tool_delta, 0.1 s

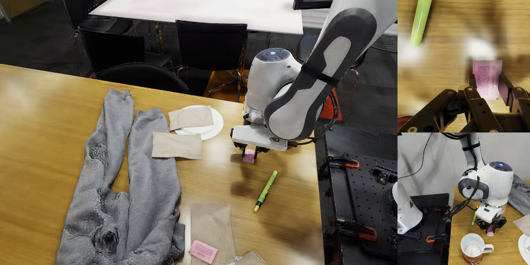R 159 593 483, 0 100 0, -97 0 24, 34. Camera 605, 0 72 70, 100 0 0

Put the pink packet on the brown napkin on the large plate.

R488521454501500486466
